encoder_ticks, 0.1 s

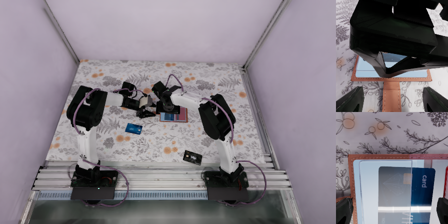R joints 42 125 92 -46 10 41, 363 -30 27, 25 -1 -97, -2 -100 1, 81. L joints -16 123 66 -7 60 60, 359 49 37, -3 -90 -44, -100 2 2, 58. Camera -110 4 850, 49 -4 -87, 0 -100 4
2520,3469,3091,1528,2161,2510,81,1861,3446,2796,1967,2734,2728,58

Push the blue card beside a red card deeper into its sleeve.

2519,3472,3075,1543,2152,2505,81,1861,3446,2796,1967,2734,2728,58
